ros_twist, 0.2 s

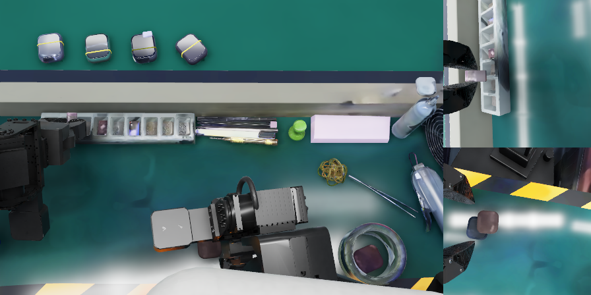R 227 80 67, -9 19 -98, 87 49 2, 56. L 327 398 67, 51 16 -84, -29 96 1, 17. Camera 141 47 864, 28 10 -95, 34 -94 0

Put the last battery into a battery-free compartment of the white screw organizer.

right_twist: {linear: {x: -0.025, y: 0.058, z: -0.078}, angular: {x: -0.04, y: 0.09, z: -0.34}}
right_gripper: {position: 0.058}
left_twist: {linear: {x: -0.001, y: 0.061, z: -0.041}, angular: {x: -0.01, y: -0.09, z: 0.20}}
left_gripper: {position: 0.003}
